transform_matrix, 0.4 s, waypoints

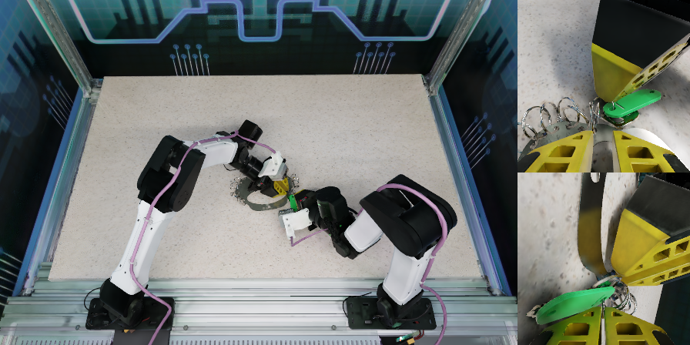R 308 -107 18, 72 45 -53, 46 26 85, 3. L 330 -67 16, -36 -79 -50, -92 38 5, 15. Camera -159 -2 953, 50 1 -86, 0 -100 -1
right matrix: -0.519 0.460 0.721 0.308 0.855 0.257 0.451 -0.107 0.022 0.850 -0.526 0.018; gripper: 0.003
left matrix: -0.153 -0.922 -0.356 0.330 -0.476 0.384 -0.791 -0.067 0.866 0.048 -0.498 0.016; gripper: 0.015

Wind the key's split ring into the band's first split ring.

right gripper: 0.000
left matrix: -0.228 -0.922 -0.314 0.335 -0.587 0.387 -0.711 -0.065 0.777 0.022 -0.629 0.015
